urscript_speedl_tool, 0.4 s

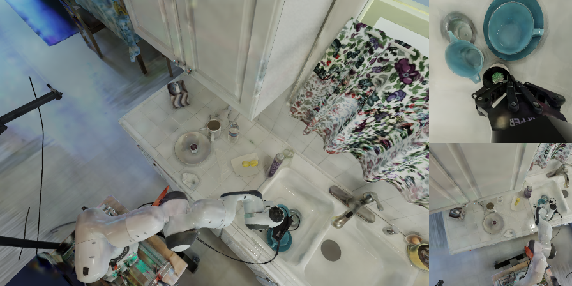R 283 1364 177, 3 100 4, -65 5 -76, 4. Camera 1438, 0 89 45, 100 0 0

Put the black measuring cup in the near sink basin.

speedl(in_tool([0.000, 0.000, 0.013, 0.00, 0.00, 0.00]), a=5)
rq_move(255)
